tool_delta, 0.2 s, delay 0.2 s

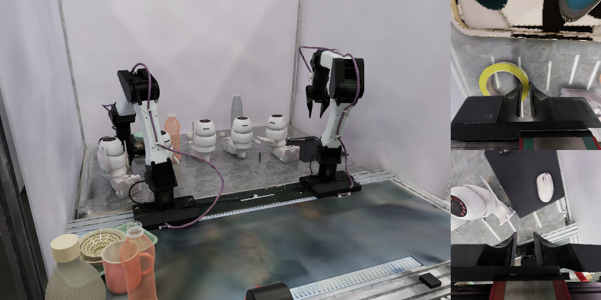R 380 370 1367, 4 91 40, 99 1 -10, 39. L -411 562 1287, -14 88 45, 95 -1 32, 16. Camera 584, 0 37 93, 100 0 0

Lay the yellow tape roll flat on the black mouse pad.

R500500500500500500501 L538510436499503496484
